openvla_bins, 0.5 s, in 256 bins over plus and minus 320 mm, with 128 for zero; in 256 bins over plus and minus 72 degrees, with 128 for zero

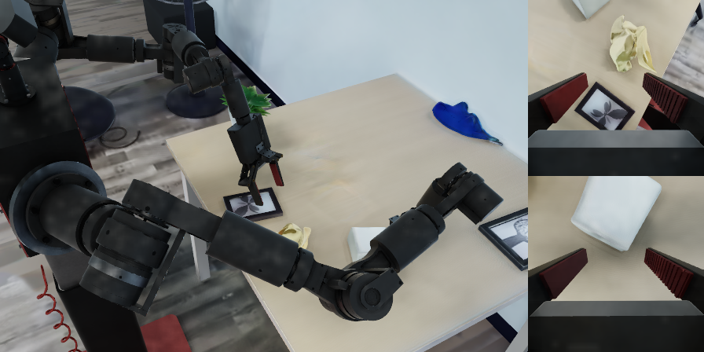R 314 209 1172, -12 58 80, 88 -31 35, 86. L 17 50 1242, 30 85 44, -59 53 -61, 84. Camera 985, 0 -75 -66

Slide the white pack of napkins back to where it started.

117 120 147 128 129 128 255 87 89 174 127 145 141 223
